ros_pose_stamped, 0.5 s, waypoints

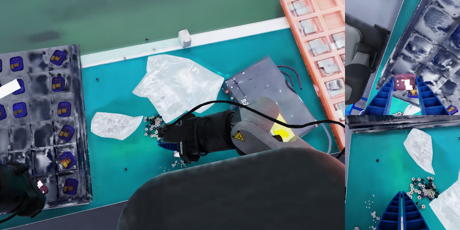R 257 6 34, 13 70 -71, 98 -18 0, 3. L 199 314 125, 0 0 -100, 88 47 0, 39. Camera 129 8 880, 23 -5 -97, -21 -98 0
right_pose: {position: {x: 0.2571, y: 0.0059, z: 0.0336}, orientation: {x: -0.707, y: -0.593, z: -0.295, w: 0.245}}
right_gripper: {position: 0.0025}
left_pose: {position: {x: 0.1995, y: 0.3135, z: 0.1254}, orientation: {x: 0.516, y: 0.857, z: 0.000, w: 0.001}}
left_gripper: {position: 0.0392}

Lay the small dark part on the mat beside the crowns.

right_pose: {position: {x: 0.2566, y: 0.0040, z: 0.0256}, orientation: {x: -0.707, y: -0.594, z: -0.295, w: 0.246}}
right_gripper: {position: 0.0000}
left_pose: {position: {x: 0.2042, y: 0.3166, z: 0.1074}, orientation: {x: 0.514, y: 0.858, z: 0.001, w: 0.001}}
left_gripper: {position: 0.0000}
